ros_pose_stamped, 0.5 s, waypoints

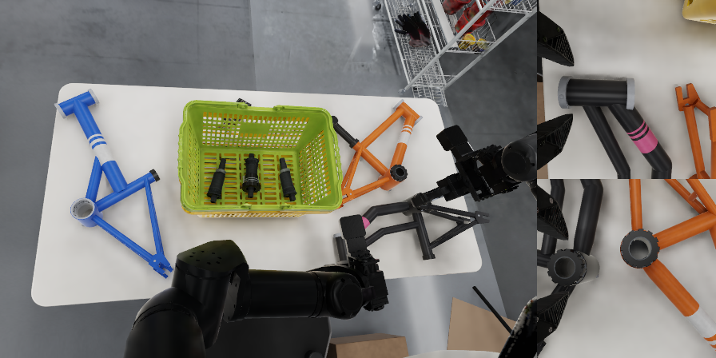R 382 -404 90, 3 -3 -100, 31 -95 4, 68. L 224 -177 27, 21 -26 -94, 7 -96 28, 61. Camera 150 212 894, 33 -21 -92, -7 -98 20
right_pose: {position: {x: 0.3817, y: -0.4044, z: 0.0904}, orientation: {x: 0.988, y: 0.156, z: 0.012, w: 0.016}}
right_gripper: {position: 0.0678}
left_pose: {position: {x: 0.2241, y: -0.1770, z: 0.0273}, orientation: {x: 0.984, y: 0.052, z: 0.099, w: 0.139}}
left_gripper: {position: 0.0613}

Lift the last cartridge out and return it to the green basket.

right_pose: {position: {x: 0.3976, y: -0.4036, z: 0.1069}, orientation: {x: 0.946, y: 0.288, z: 0.126, w: -0.084}}
right_gripper: {position: 0.0704}
left_pose: {position: {x: 0.2245, y: -0.1527, z: 0.0957}, orientation: {x: 0.985, y: 0.006, z: 0.089, w: 0.145}}
left_gripper: {position: 0.0645}
